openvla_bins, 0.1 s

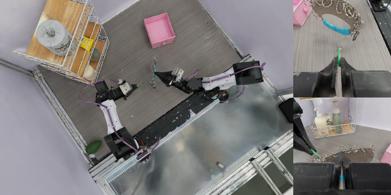R 56 -129 1009, -88 -48 -5, 46 -87 16, 2. L -64 -61 1057, 85 -44 30, 49 86 -13, 3. Camera 1181, 0 -11 -99

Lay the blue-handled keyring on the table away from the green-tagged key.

126 128 137 123 142 121 0 121 135 130 129 127 117 0
